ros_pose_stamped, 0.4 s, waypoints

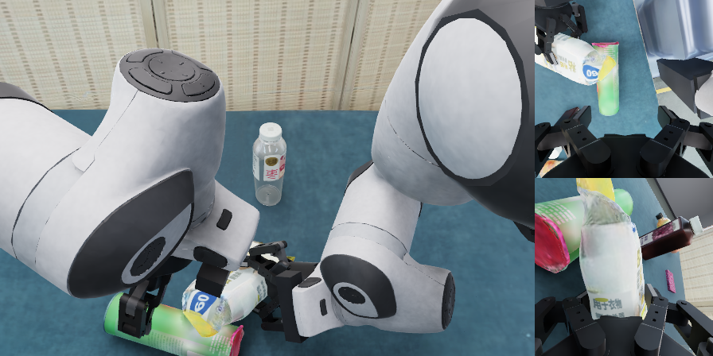R 386 -32 67, 41 75 -52, 65 16 74, 56. L 267 69 243, 5 16 -99, -95 32 0, 85. Camera -39 -33 765, 68 -5 -73, -4 -100 3
right_pose: {position: {x: 0.3862, y: -0.0320, z: 0.0673}, orientation: {x: -0.427, y: -0.760, z: -0.489, w: 0.004}}
right_gripper: {position: 0.0565}
left_pose: {position: {x: 0.2666, y: 0.0692, z: 0.2429}, orientation: {x: -0.580, y: 0.810, z: 0.051, w: 0.068}}
left_gripper: {position: 0.0850}

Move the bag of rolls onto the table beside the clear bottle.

right_pose: {position: {x: 0.3717, y: -0.0481, z: 0.1149}, orientation: {x: -0.429, y: -0.757, z: -0.492, w: 0.008}}
right_gripper: {position: 0.0143}
left_pose: {position: {x: 0.2666, y: 0.0693, z: 0.2429}, orientation: {x: -0.580, y: 0.811, z: 0.050, w: 0.068}}
